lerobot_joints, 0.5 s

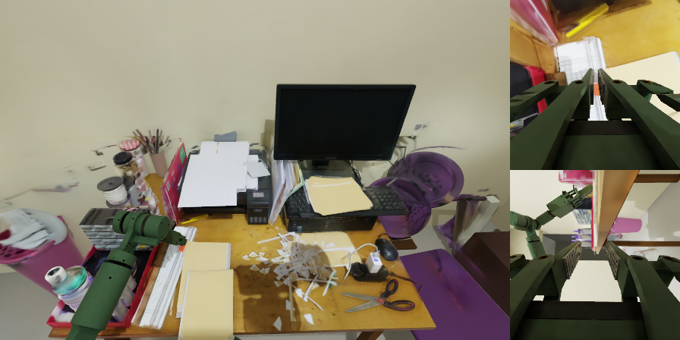R joints 113 -82 -28 53 66 58 -113, 324 49 8, 43 90 0, 0 0 -100, 41. L joints -105 -112 100 -85 16 76 5, 644 271 35, 45 -13 -88, -28 -96 0, 7. Torso joints 221. Base. Camera 110 0 802, 78 0 -63, 0 -100 0
{"right_j1.pos": 113.1, "right_j2.pos": -82.0, "right_j3.pos": -27.6, "right_j4.pos": 53.3, "right_j5.pos": 66.0, "right_j6.pos": 58.1, "right_j7.pos": -112.7, "right_grip.pos": 48, "left_j1.pos": -105.1, "left_j2.pos": -112.1, "left_j3.pos": 99.9, "left_j4.pos": -85.2, "left_j5.pos": 16.3, "left_j6.pos": 75.9, "left_j7.pos": 5.1, "left_grip.pos": 8, "t1.pos": 220.9, "forward.pos": 0.0, "left.pos": 0.0, "turn_left.pos": 0.0}

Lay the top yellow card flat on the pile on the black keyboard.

{"right_j1.pos": 113.6, "right_j2.pos": -86.1, "right_j3.pos": -27.9, "right_j4.pos": 49.2, "right_j5.pos": 67.3, "right_j6.pos": 57.2, "right_j7.pos": -111.3, "right_grip.pos": 49, "left_j1.pos": -99.9, "left_j2.pos": -112.9, "left_j3.pos": 101.2, "left_j4.pos": -92.3, "left_j5.pos": 17.4, "left_j6.pos": 78.2, "left_j7.pos": 6.8, "left_grip.pos": 0, "t1.pos": 220.9, "forward.pos": 0.0, "left.pos": 0.0, "turn_left.pos": 0.0}
